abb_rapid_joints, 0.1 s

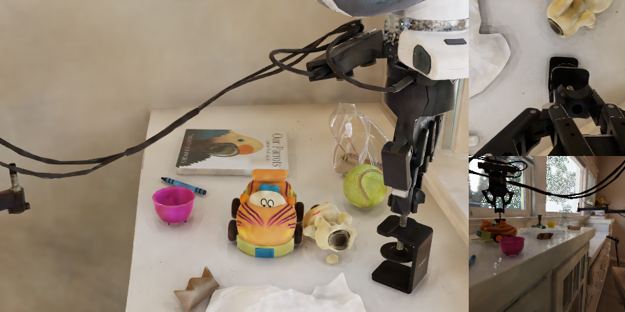R joints 1 26 -2 -78 1 104 51, 695 -8 111, 0 0 -100, 79 61 0, 31. Camera 276 -581 485, 31 85 -42, 94 -34 0
MoveAbsJ [1.0,25.8,-2.3,-77.9,1.3,104.3,51.3], vmax, fine, tool0;
g_MoveTo 31.5;

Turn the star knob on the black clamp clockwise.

MoveAbsJ [4.0,25.7,-6.0,-78.9,2.7,105.1,79.1], vmax, fine, tool0;
g_MoveTo 0.3;
